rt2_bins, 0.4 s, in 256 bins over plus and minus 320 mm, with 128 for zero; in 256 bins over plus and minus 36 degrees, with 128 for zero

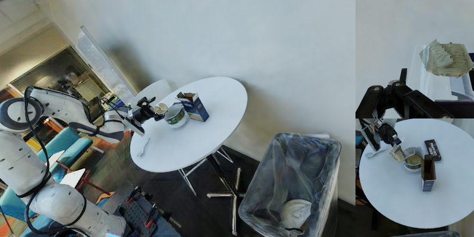R 563 -67 189, 46 -88 16, 16 -9 -98, 81. Camera 239 -762 519, 39 77 -50, 60 -63 -50

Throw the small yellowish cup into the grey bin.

0 131 130 128 112 158 122 17
